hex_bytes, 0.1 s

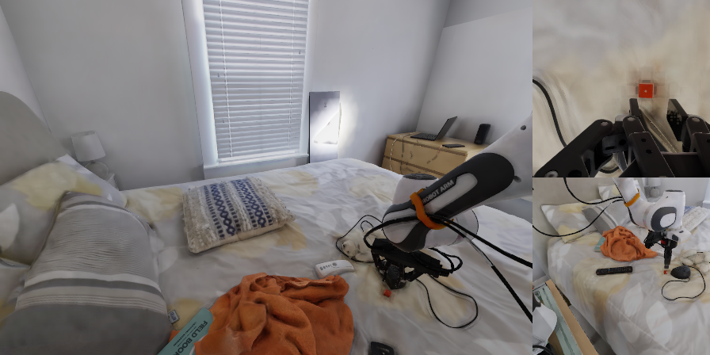R 371 549 482, 0 100 0, -79 0 62, 32. Camera 600, -1 38 92, 100 2 0

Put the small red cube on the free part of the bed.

8037FF8388008008009FD
